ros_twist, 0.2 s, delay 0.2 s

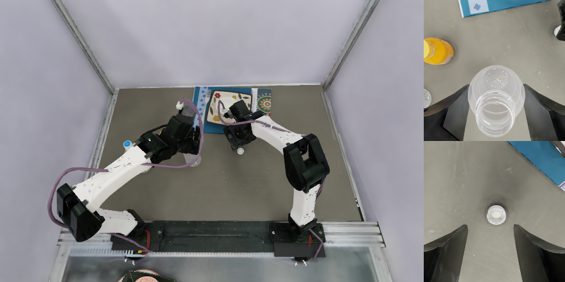R 357 -103 65, 29 22 -93, 51 -86 -4, 60. L 290 97 207, 68 -20 -70, -27 -96 2, 65. Camera -141 -25 964, 50 4 -87, 1 -100 -4

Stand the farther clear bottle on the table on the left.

right_twist: {linear: {x: 0.004, y: -0.004, z: 0.006}, angular: {x: 0.01, y: -0.02, z: -0.01}}
right_gripper: {position: 0.061}
left_twist: {linear: {x: -0.025, y: 0.102, z: -0.104}, angular: {x: -0.01, y: -0.04, z: 0.17}}
left_gripper: {position: 0.060}
